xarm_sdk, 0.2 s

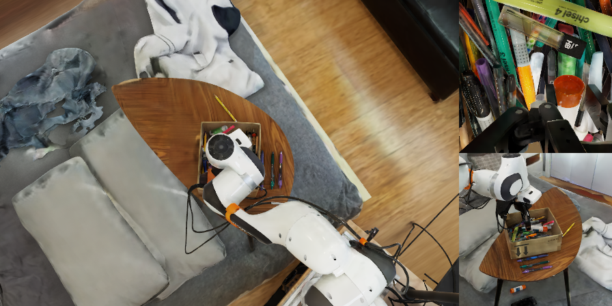R 545 -105 83, 8 -11 -99, 81 58 0, 26. Camera 298 149 1503, 17 -19 -97, -74 -67 0
arm.set_servo_cartesian([545.2, -105.1, 82.9, 180.0, 8.0, 125.7])
arm.set_gripper_position(272)

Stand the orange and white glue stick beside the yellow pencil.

arm.set_servo_cartesian([528.3, -100.2, 156.9, 178.1, 4.8, 123.2])
arm.set_gripper_position(5)
